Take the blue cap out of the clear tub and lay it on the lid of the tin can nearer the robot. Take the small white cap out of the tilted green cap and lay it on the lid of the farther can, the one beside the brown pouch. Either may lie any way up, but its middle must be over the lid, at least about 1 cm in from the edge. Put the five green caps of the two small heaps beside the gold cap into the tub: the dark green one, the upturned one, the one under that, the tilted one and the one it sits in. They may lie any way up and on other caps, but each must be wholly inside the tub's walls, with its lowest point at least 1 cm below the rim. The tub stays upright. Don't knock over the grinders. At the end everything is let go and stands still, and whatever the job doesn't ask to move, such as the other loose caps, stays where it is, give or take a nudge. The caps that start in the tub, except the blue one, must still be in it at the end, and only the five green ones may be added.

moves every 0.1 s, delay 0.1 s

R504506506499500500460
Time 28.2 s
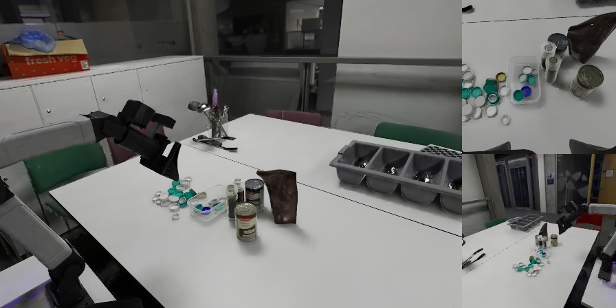C524 R453600434550568553573499432074

R507511512497500501460
R513521521495500502460
R518530528493500503481
R516527524493501502500
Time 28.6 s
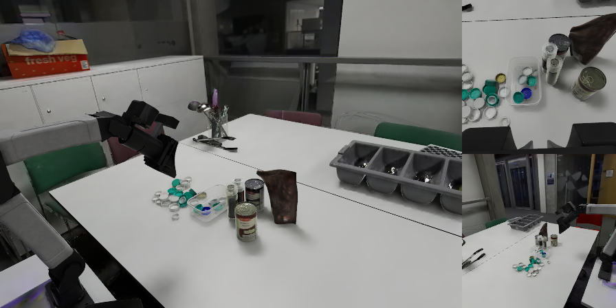C524 R456602438549570552574499432019

R517527523493502502500
R518524525494502501500
R517520523495502501500
R517526524494502502500
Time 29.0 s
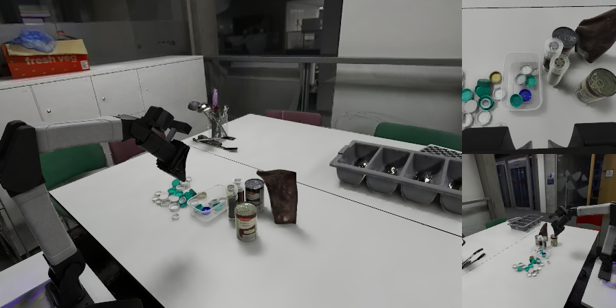C524 R461610445547575547573496432019

R517529524493502502500
R514524521494501502500
R514528522493501502500
R514530522492502502500
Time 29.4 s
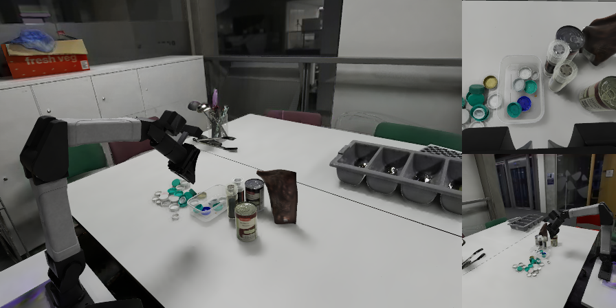C524 R466617452546578542573493432019

R512525518493502502500
R511531518492502503500
R511534518491502504500
R509528514492501503500
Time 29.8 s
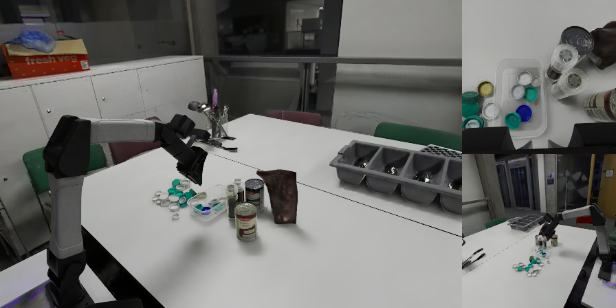C524 R471623459546580538573490432019

R507535514490501504500
R505537510489501505500
R505533510490501504500
R502535506490501504500
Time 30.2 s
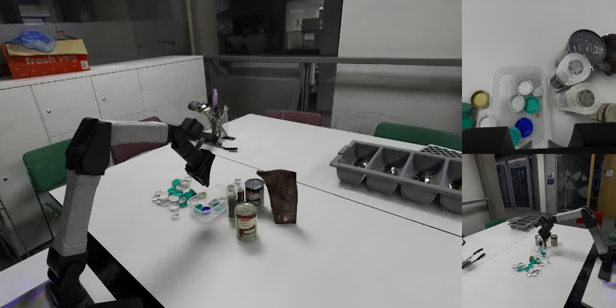C524 R476630466546582534572488432019

R498533501491501504500
R499531501492501504500
R498529501493501504500
R498527501493501503500
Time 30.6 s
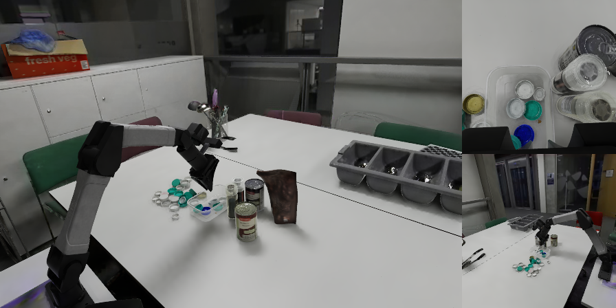C524 R478636468544584530572486433019

R497523499494501503500
R496522498494501503500
R495522497494501503500
R495523498495501503500
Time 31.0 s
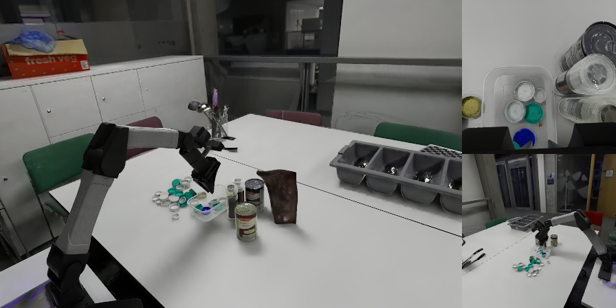C524 R479639469544585529572485432019

R495525498495501503500
R495523498495501503500
R495521498495500502500
R495518498496500502500
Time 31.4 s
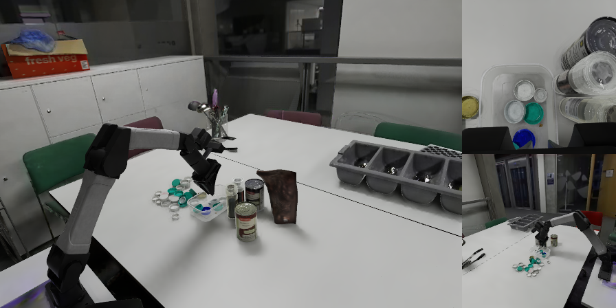C524 R478641469543586527572485432019

R496516498496500502500
R496516498496500502500
R496516498496500502500
R496515498497500502500
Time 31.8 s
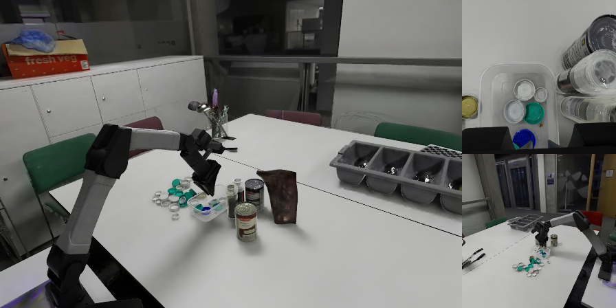C524 R478642469543586526572485433019

R497510498
R498504498
R499502498
R499502498
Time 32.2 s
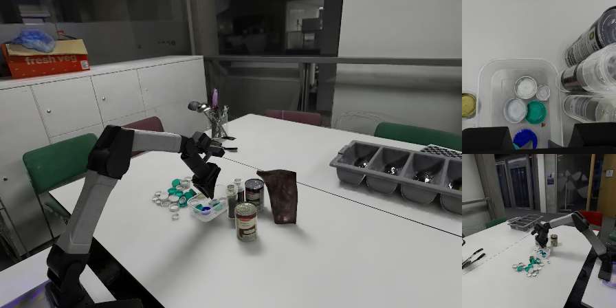C524 R478645469542587525573484433019

R499502498
R499502498
hold
hold
R501498501
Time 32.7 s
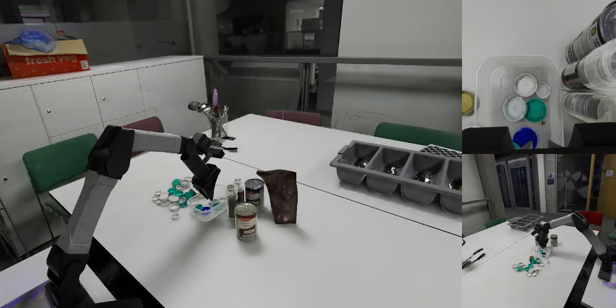C524 R477646468542588524572484433019

R501498501
R501498501
R501498501
R500509499498501501500
R500519496496501502500
R500520496496501503500
R499524495495500503500
R499522495496500503500
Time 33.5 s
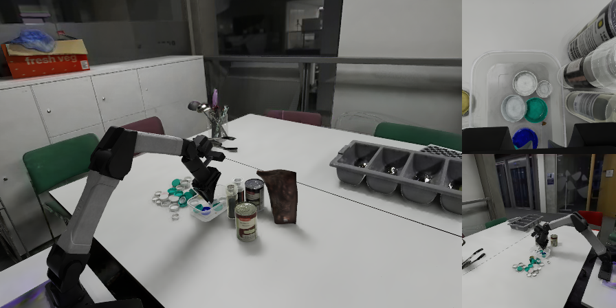C524 R477650468540589522572484433019

R499518496496500503500
R499517496496500503500
R499517496497500502500
R499514496497500502500
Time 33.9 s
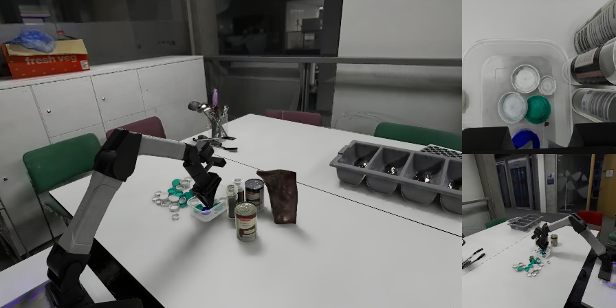C524 R476655467538591519573483434019

R500511496
R500510497
R500512496497500502500
R499514495497500502500
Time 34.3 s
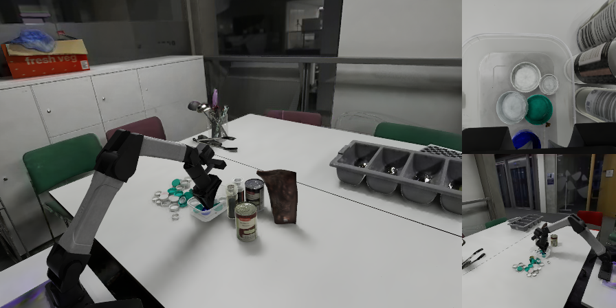C524 R476657467538591518573483434019

R499513495497500502500
R500509496
R500506497
R500505497
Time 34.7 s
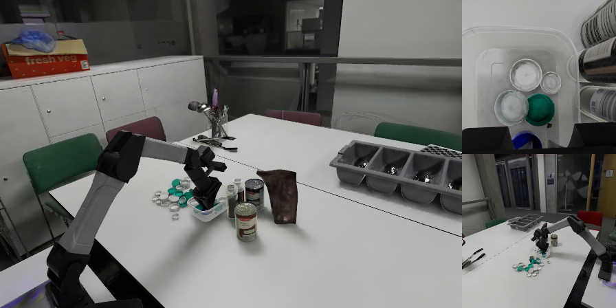C524 R476659466537592517573483434019

R500505497
R500505497
R500505497
R500503498
R500502498
R500502499
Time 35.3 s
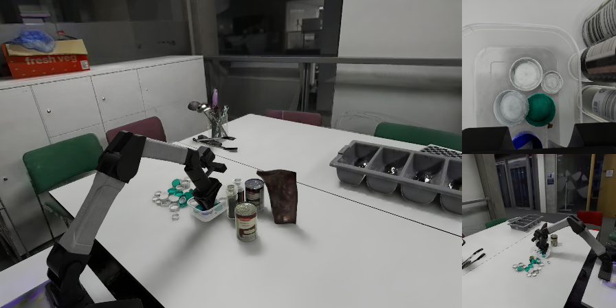C524 R476660466536592516573483434019

R499502499
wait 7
R500501499499500501481
R500501499499500501481
R499501499500500501493
R498500500
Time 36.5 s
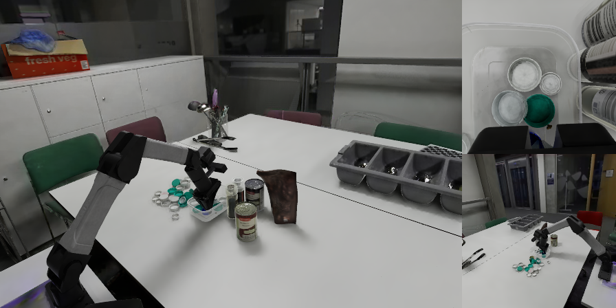C524 R476660466536592515573482434002

R498500500
R498500500
R499481501502500499498
R501462503505500498499
R500451501505500497499
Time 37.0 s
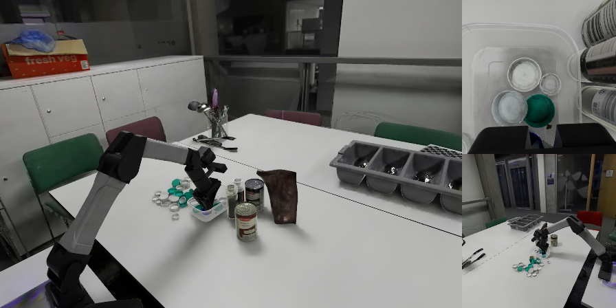C524 R476660466536592515573482434002

R501440500505500497499
R502439498504500497499
R504442497504500496499
R505452497504500496499
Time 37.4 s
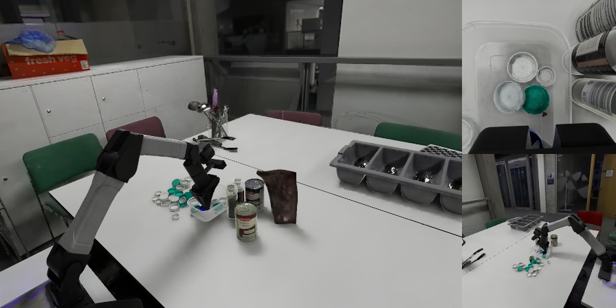C524 R474654464534593513573482435002

R505462498504500496499
R507467501505500496499
R508468503506500495499
R508468505506499495499
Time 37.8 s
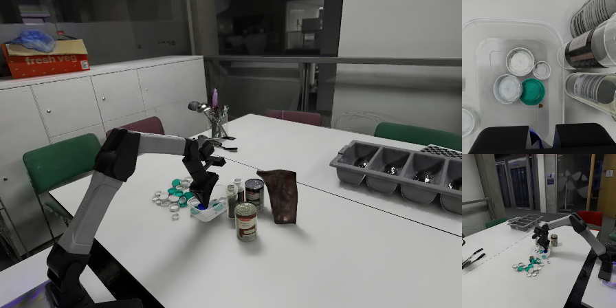C524 R473651462533594510573481435002

R509468506507499494499
R508469506507499494499
R507474506506500495499
R505486505504500497499
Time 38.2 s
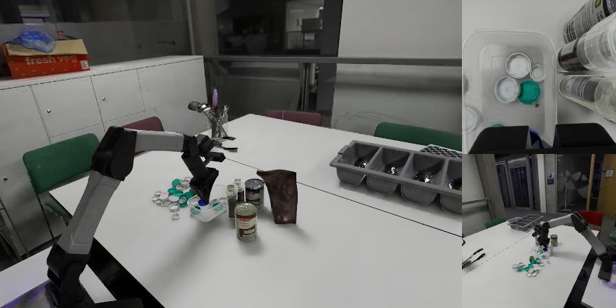C524 R475645462536592514573481435002

R503499503
R500508500
R498509499
R498509498
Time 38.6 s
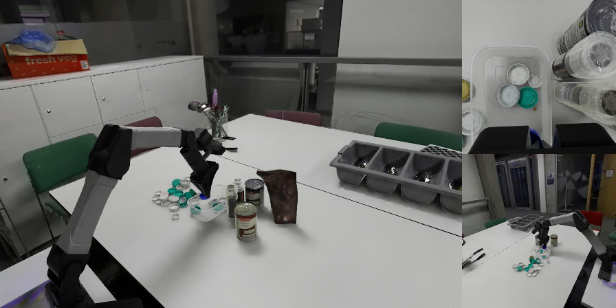C524 R476641464539591517573482434002

R498509498
R498509498
R498508498
R498507498
R498507499
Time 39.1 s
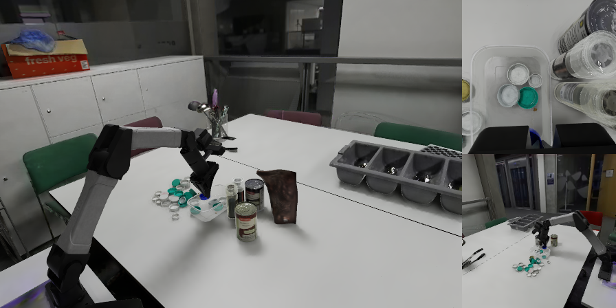C524 R476641464538591517573482434002

R499507499
R499506499
R499504499
hold
hold
